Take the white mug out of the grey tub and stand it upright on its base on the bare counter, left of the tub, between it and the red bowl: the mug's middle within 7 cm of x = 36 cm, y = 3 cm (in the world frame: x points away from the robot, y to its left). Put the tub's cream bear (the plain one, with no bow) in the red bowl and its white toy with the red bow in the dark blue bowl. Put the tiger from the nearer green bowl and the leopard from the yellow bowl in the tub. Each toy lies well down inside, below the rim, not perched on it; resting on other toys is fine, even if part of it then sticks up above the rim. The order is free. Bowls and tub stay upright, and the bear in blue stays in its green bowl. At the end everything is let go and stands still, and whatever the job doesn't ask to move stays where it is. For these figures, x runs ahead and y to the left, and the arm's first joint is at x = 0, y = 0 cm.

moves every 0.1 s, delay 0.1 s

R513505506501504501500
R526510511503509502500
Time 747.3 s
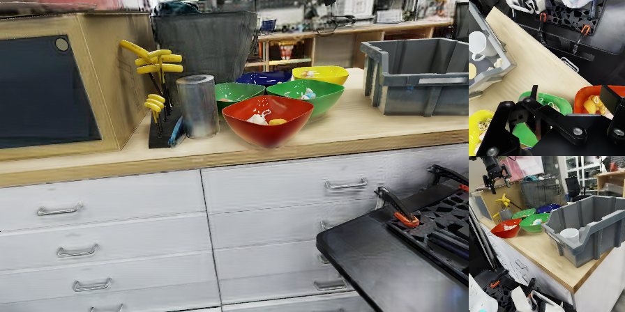C529 R556502411534593486428516432088e613430332

R538515516504513504500
R534513513504512503500
R537514511505513504500
R537514510506513504500
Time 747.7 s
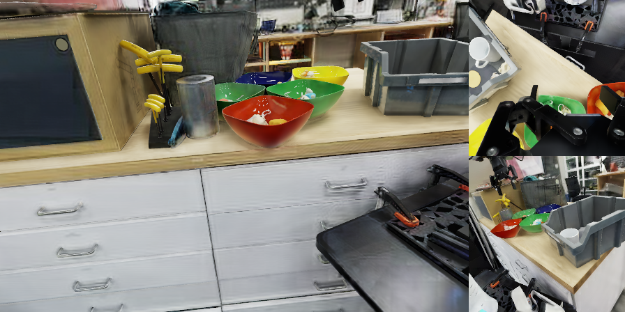C529 R565505416530594484422515440088e615430331

R541516511507515504500
R533513507506512504500
R535513508506513504460
R536514509507514504460
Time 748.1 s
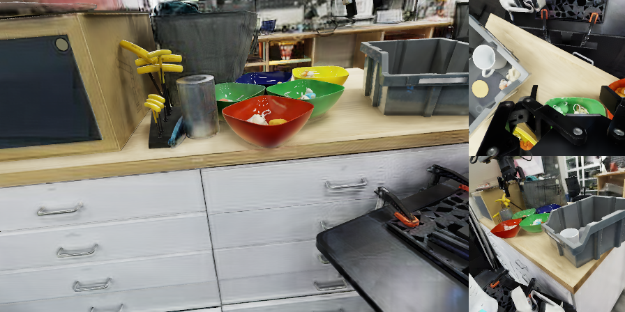C529 R575509421525595484415514450087e618430328

R541516511507516504460
R533513508506513503467
R535513509506513503476
R535514510506514503485
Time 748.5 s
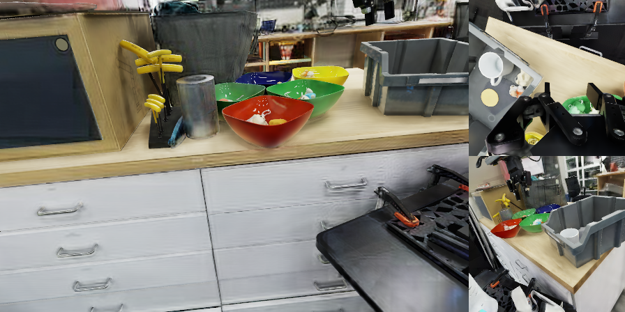C529 R585513425520597485409513461052e620430326

R540515513507515503495
R533512509506512503500
R535513509506513502500
R537513510506513502500
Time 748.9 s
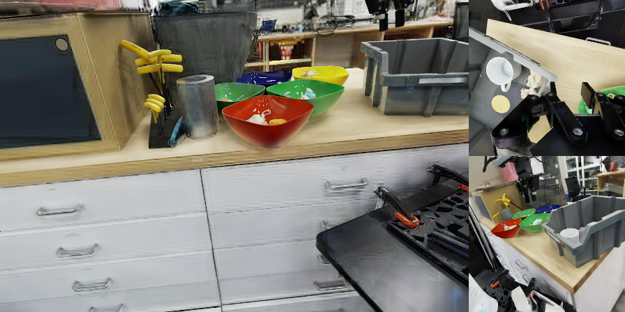C529 R595517429514598487404511473042e621430325

R541515513507515503500
R534512510506512502500
R535512510506513502500
R536513511506514502500
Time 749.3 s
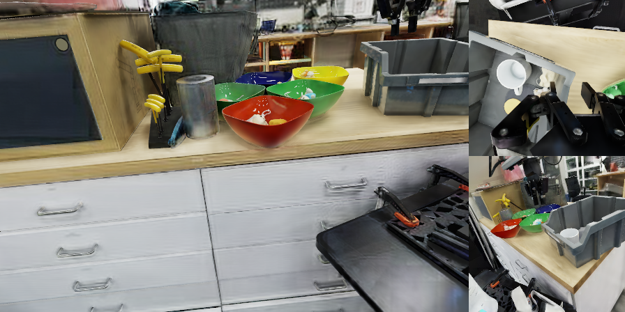C529 R605521434510599490401508486042e622430324

R540515513506515503500
R533512510505512502500
R534514511505514502500
R531515512505515503500
